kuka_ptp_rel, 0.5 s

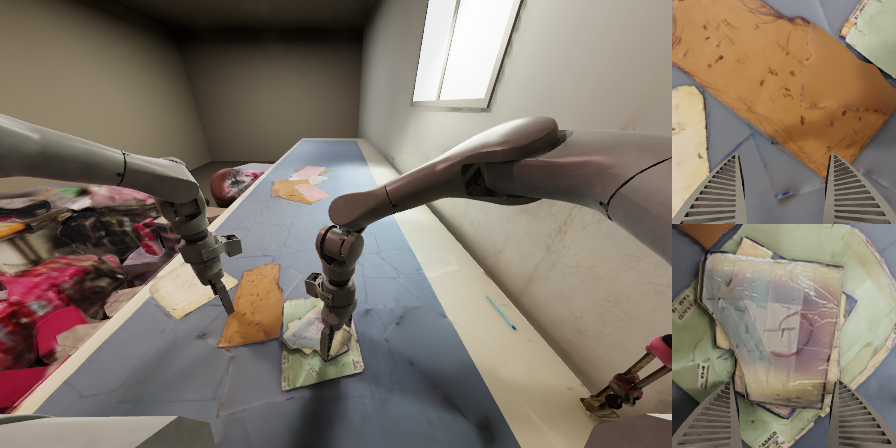R joints 30 -11 -120 -96 141 -52 -37, 231 21 27, 0 0 -100, 82 -58 0, 104. L joints -54 56 147 -98 -77 58 -25, 321 376 81, 0 -1 -100, -69 -72 0, 94. Base. Camera -120 25 611, 87 0 -50, 0 -100 0

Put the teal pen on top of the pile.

R: PTP_REL {A1 1.30, A2 -1.00, A3 0.00, A4 -1.43, A5 0.67, A6 -0.29, A7 -0.25}
R: GRIP(106.0)
L: GRIP(95.7)
